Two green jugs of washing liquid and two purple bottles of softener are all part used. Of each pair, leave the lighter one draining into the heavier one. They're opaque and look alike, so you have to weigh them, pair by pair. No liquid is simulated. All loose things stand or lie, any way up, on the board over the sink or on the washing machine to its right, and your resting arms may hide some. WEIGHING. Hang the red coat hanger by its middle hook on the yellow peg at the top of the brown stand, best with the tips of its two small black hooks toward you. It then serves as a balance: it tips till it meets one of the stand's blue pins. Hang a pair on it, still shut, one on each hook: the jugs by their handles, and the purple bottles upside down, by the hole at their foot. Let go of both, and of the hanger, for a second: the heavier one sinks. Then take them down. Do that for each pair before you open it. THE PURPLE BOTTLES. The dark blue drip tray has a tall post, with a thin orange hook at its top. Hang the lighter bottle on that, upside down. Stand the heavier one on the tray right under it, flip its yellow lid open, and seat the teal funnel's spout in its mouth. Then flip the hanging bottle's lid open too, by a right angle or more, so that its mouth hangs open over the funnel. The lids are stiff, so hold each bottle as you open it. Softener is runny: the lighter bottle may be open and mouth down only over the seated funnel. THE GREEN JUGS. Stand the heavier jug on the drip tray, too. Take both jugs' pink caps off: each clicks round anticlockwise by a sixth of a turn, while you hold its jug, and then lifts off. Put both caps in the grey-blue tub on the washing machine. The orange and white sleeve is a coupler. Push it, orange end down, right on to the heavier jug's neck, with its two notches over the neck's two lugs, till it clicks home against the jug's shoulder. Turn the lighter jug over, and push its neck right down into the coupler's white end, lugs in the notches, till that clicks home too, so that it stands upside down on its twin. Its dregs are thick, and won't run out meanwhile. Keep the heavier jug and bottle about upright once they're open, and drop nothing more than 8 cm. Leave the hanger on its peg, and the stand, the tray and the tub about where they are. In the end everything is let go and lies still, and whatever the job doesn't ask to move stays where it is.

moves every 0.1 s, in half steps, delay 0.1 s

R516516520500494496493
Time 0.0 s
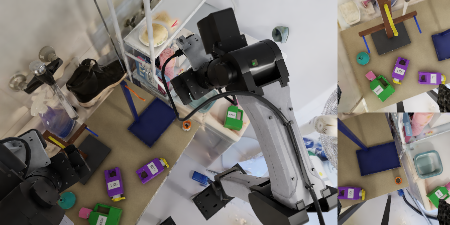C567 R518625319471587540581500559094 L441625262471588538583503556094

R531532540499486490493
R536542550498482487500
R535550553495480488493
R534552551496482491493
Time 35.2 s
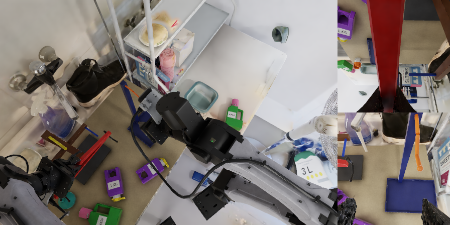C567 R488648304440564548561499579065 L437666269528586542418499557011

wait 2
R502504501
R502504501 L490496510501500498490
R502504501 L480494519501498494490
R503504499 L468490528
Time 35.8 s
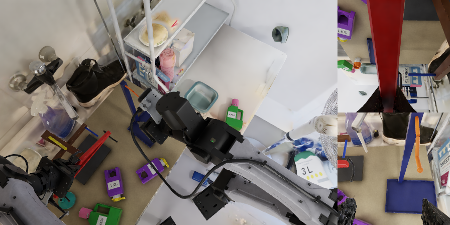C567 R488648304440564548561499579065 L436666270528586542418500557011

R503504499 L469490531503498495490
R503504499 L471492532
R503504499 L472494530505500496490
R501504498 L475500529
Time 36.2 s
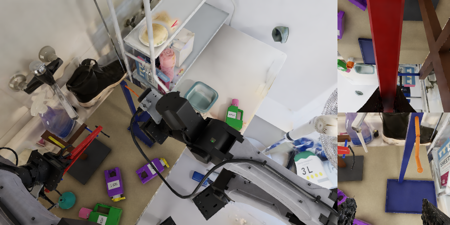C567 R488648304440564548561499579065 L428665274528586542417500556011

R501504498 L480502528
L486502525504500497490
L494500519
L499502513
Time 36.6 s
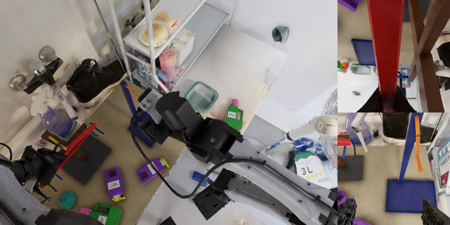C567 R488648304440564548561499579065 L424667277528586542417500556011

L500508512
L500512512
L502518513
L500524512505500496490
L503522511
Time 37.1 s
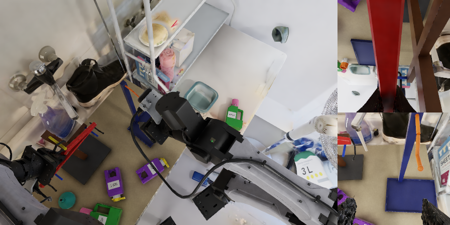C567 R488648304440564548561499579065 L423667277528586542417501555011

L503520511
L505514512
L504510514505502498490
L504510514
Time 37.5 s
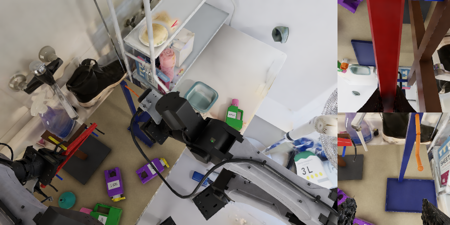C567 R488648304440564548561499579065 L423668277529586541417502555011

L504510514
L502510508
L501508507
L500506504
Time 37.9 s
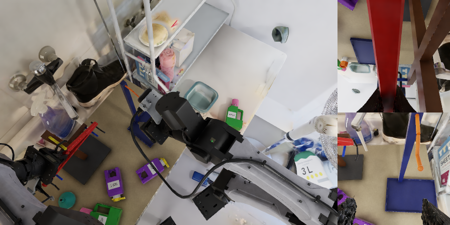C567 R488648304440564548561499579065 L424669278530585544417501555011

L499504502
L497504501
L498504499
L498504499
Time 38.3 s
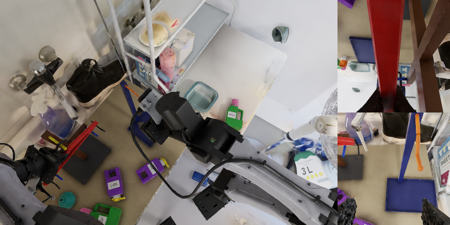C567 R488648304440564548561499579065 L424669279530584544417501556011

L498504499
L499504497
L497502496
L497502496
L497502496
L497502496
L499502497
hold
L499502497499500502532
L498502499500500500532
L512500491496502495524
L529494484495504488500
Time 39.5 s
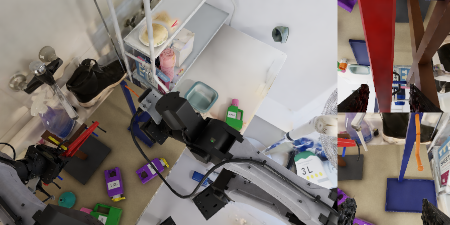C567 R488648304440564548561499579065 L423671278530586542417501556042

L514468475497504494500
L496446466496504498500
L488438468499502502500
R502502501497502501500 L482426467501506514500
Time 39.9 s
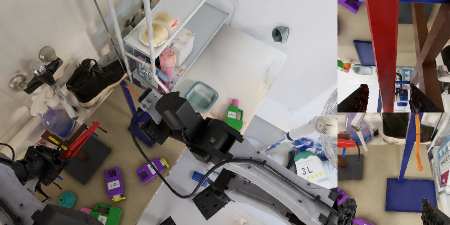C567 R488648304440564548561499579065 L421667276529586541418501557042

R502502501495506502500 L492424466499510522500
R489524499485508498500 L511416467498518533500
R477544496473512494500 L527404467499522543500
R464564491465514490507 L542394461501526548500
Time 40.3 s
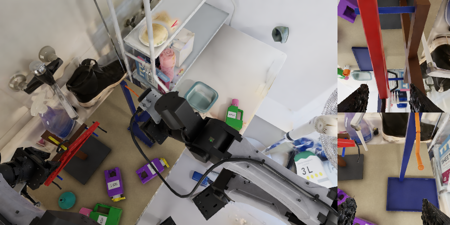C567 R487651304442568545563502577065 L419662273521590538421493561042

R456570485464514487507 L552396456501526548500
R465554485469514490500 L550422464498524537500
R468554484470516488505 L548436463497524535500
R466558483470520488505 L548442458497524535500
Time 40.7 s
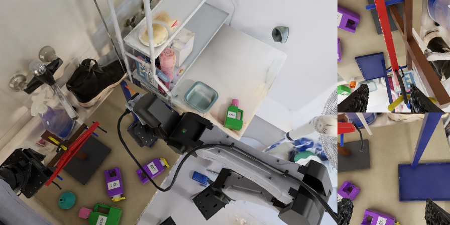C567 R480662302449579535567510574073 L424649268505593537431476569042

R468554483473518487500 L546444459498522533500
R469562478470520484500 L544434458502524538500
R468562475470522484500 L541432459503524540500
R468556475474520486500 L539442462501524535500
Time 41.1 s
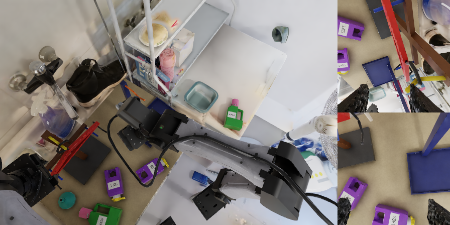C567 R473671299457587526573516567075 L429644262495593536442468575042

R472562464474522481508 L536440463503522536500
R473562458472524480508 L536442463503522536500
R471558457475522479505 L536448463502520533500
R476558448476524478500 L535446465502520533500
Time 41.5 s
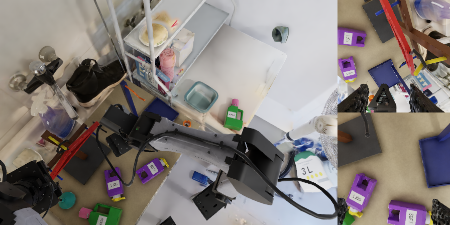C567 R465680294466592517579518559083 L433637258485592537455460580042

R482554438478526479500 L535450465502520533500
R481552430479526477500 L536454463502520533500
R486550426481526476500 L536456463503518531500
R489550425483526477500 L534456464503516531500
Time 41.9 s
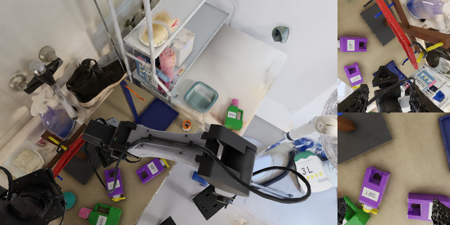C567 R458687284473596510584518550083 L437632254477589539467455583042

R495548422484526475500 L531456465503514531500
R497552423487526474500 L530460466502514529500
R498556426487526474500 L529460468502512529500
R499558427488526473500 L528464470503512527500
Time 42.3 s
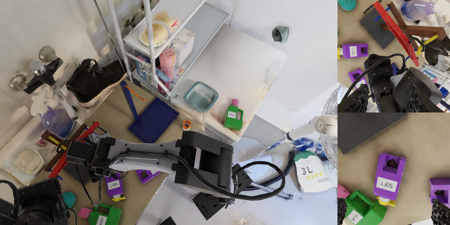C567 R453692273480598505589516543083 L440629250470586542476451584042

R501564432489524471500 L529466473503512527500
R502566439490524472500 L527468476503512524500
R508564448491522475500 L524468481504512523500
R515558456493520476500 L522472485503510520500
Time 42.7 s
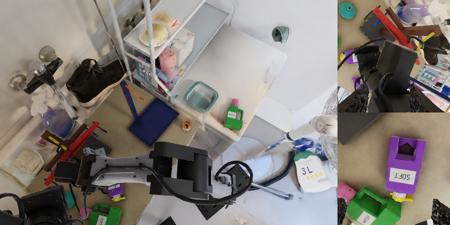C567 R448702262488599502594511533083 L443626246463583543485449585042

R522538469494514478500 L518476487503508515500
R529536481495510481500 L520478488503506515500
R536538488495506481500 L520478488505506516500
R540544490495504481500 L520476488505506516500
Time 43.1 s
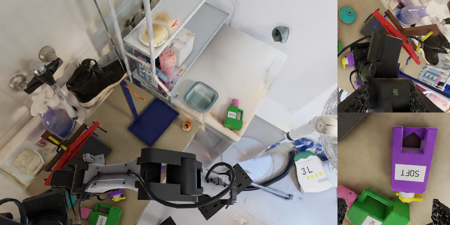C567 R446705259490600502595509529083 L443625245462582543488449585042

R540548490496504482500 L517474489505506516500
R539548492496502482500 L516476491506504515500
R537548491496502482500 L516476491506504515500
R537548491496502482500 L516476491506504515500
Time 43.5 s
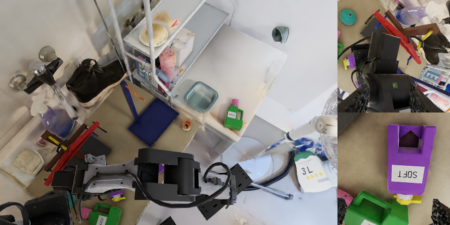C567 R447708259493600501596506528083 L444625244460581543490449586042

R539548492495502484500 L516474491506504515500
R537540491497502485500 L515476494506504515500
R534536492496502486500 L515478494505504512500
R534532492496502486500 L514478496505504512500
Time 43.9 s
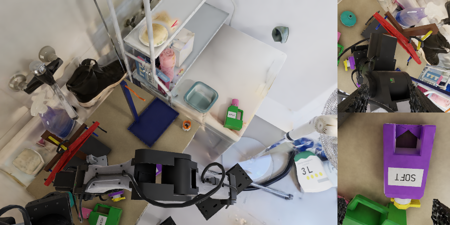C567 R448710259494600501596505528083 L445624244459580543491449586042

R534532492496502486500 L514480496505504512500
R537532491497502485500 L513480498506504510500
R537530491497502485500 L507486499503502506500
R532526492496502486500 L501494503
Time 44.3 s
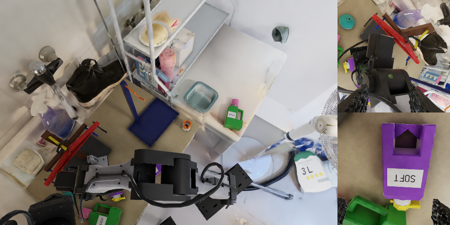C567 R449711259495600501596504528083 L446622243456578545494448585042

R523514492499500490500 L498498504
R513504493498500495500 L498498504
R509500496 L498498504
R510500499 L498498504
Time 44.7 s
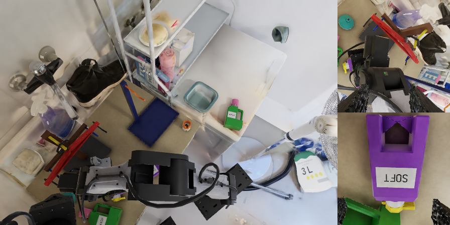C567 R451714258498600500596502527083 L447622243456577545495447585042

R509500500 L498498504
R508500502
R506498501
hold
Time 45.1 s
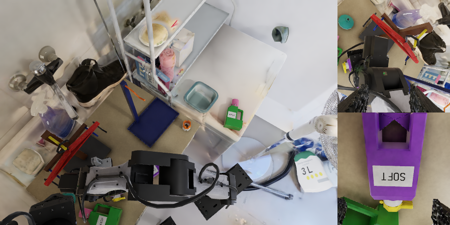C567 R452714258500600500596501527083 L447622243456577545495447585042

L498496499
L498496499
L497496501
R497498501
R497498501 L498496499
R497498501 L498496499
L498496499
R497498501
hold
R497498501
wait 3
R491516500501500503500
R485532498501500507500
R488550498502500505500
